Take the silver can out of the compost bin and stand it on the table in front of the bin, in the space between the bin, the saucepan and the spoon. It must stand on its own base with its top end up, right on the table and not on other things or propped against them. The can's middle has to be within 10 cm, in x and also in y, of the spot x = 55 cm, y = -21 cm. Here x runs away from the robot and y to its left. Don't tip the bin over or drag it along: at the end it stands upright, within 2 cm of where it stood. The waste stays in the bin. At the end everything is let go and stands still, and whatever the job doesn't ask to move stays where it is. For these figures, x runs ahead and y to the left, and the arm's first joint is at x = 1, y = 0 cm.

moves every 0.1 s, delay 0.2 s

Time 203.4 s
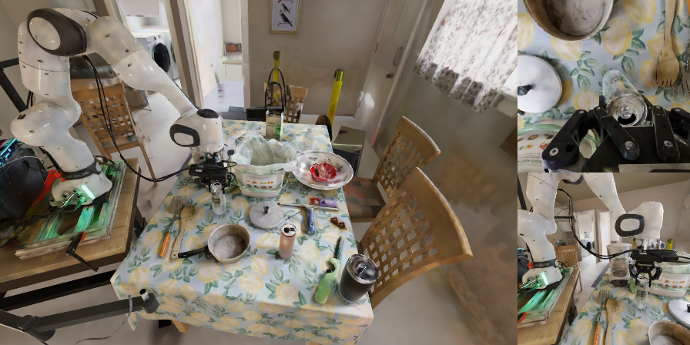C538 R455661420498600499401498512056e370517430

R514511495
R515509495
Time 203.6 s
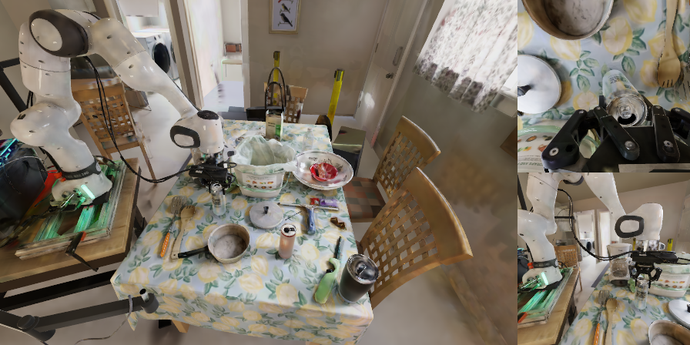C538 R455663420498600499401498512056e371518430

R515506495
R515504495
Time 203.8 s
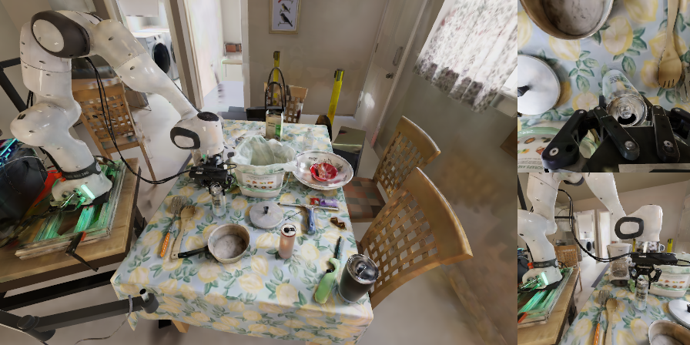C538 R455664420498600499401498512056e371519430

R515503495
R515503495
